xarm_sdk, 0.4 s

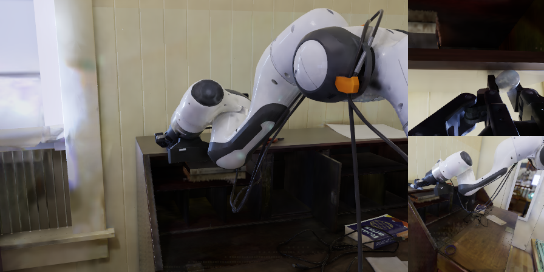R 853 183 136, 84 5 -54, -5 100 1, 17. Camera -225 436 394, 93 -31 -20, -31 -95 0
arm.set_servo_cartesian([853.4, 182.6, 135.6, 178.9, 57.5, -178.2])
arm.set_gripper_position(166)

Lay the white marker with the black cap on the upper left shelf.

arm.set_servo_cartesian([838.8, 180.9, 156.0, 179.5, 57.0, -177.8])
arm.set_gripper_position(0)
